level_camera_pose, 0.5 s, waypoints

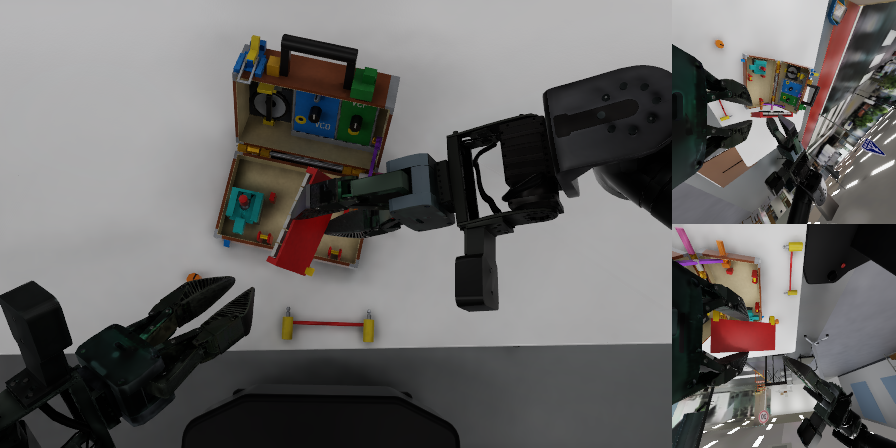R -20 654 119, -85 51 -11, -52 -84 13, 59. L -93 622 36, 64 52 57, 76 -52 -38, 30. Camera 843, 2 98 17, 100 -2 0
R495664280415551489448416513059 L477656259564552557576448462030

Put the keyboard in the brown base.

R495664280415551489448416513018 L485663265564552557576447462030
